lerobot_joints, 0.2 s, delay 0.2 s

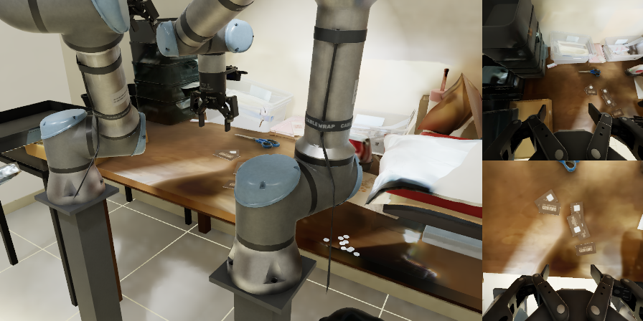R joints -24 -87 -118 -65 90 63, 298 36 166, 0 -1 -100, 5 -100 1, 88. L joints -45 -54 -111 -85 70 42, 378 360 419, 47 -1 -88, -3 -100 0, 88. Camera -543 -601 520, 77 50 -40, 54 -84 0
{"right_j1.pos": -23.9, "right_j2.pos": -87.0, "right_j3.pos": -118.0, "right_j4.pos": -65.2, "right_j5.pos": 90.0, "right_j6.pos": 63.0, "right_grip.pos": 100, "left_j1.pos": -45.4, "left_j2.pos": -54.0, "left_j3.pos": -110.8, "left_j4.pos": -85.3, "left_j5.pos": 70.2, "left_j6.pos": 42.1, "left_grip.pos": 100}

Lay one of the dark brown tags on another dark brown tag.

{"right_j1.pos": -26.6, "right_j2.pos": -95.2, "right_j3.pos": -113.1, "right_j4.pos": -61.6, "right_j5.pos": 89.7, "right_j6.pos": 84.1, "right_grip.pos": 100, "left_j1.pos": -45.4, "left_j2.pos": -54.0, "left_j3.pos": -110.8, "left_j4.pos": -85.3, "left_j5.pos": 70.2, "left_j6.pos": 42.1, "left_grip.pos": 100}
